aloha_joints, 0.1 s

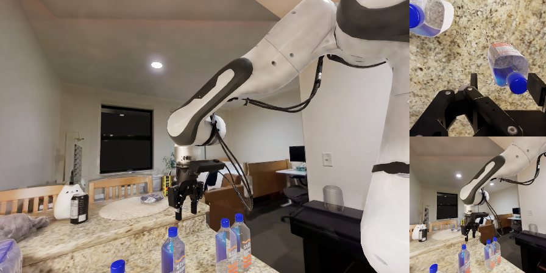R joints -5 -12 15 -134 6 125 -1, 477 86 218, 4 1 -100, -15 99 1, 63. Camera 22 407 421, 74 -67 9, -67 -74 -3
[-0.095, -0.215, 0.254, -2.338, 0.112, 2.173, -0.022, 0.71]

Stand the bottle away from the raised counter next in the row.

[-0.087, -0.143, 0.283, -2.261, 0.083, 2.130, 0.036, 0.71]
